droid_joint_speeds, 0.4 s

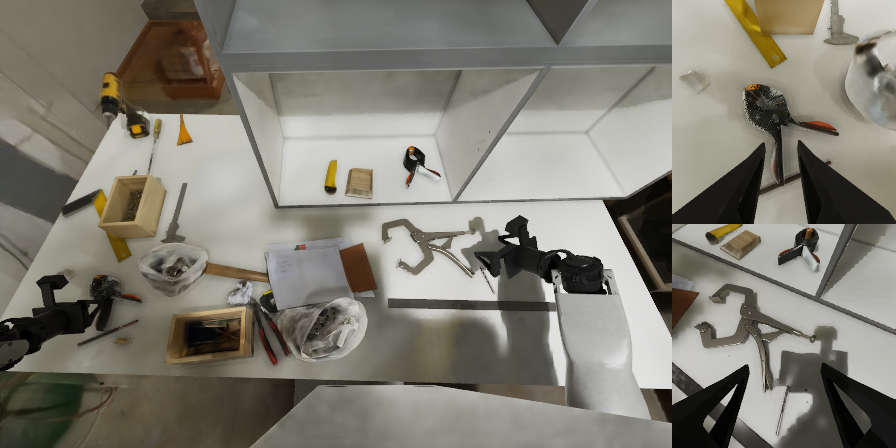R joints 21 -17 -18 111 13 -37 53, 448 -356 114, 61 35 -71, 50 -87 0, 85. L joints 5 98 -71 -92 97 -9 4, 307 691 72, 56 3 -83, 6 -100 0, 37. Torso joints -66. Base. Head 0 62. Camera 159 60 797, 47 0 -88, 0 -100 0

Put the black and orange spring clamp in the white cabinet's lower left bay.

[0.00, 0.00, 0.00, 0.00, 0.00, 0.00, 0.00, 0.04, 0.00, 0.01, -0.01, -0.04, 0.12, 0.00, -0.07, 0.58, 0.000, 0.000, 0.000, 0.000, 0.00, 0.00]
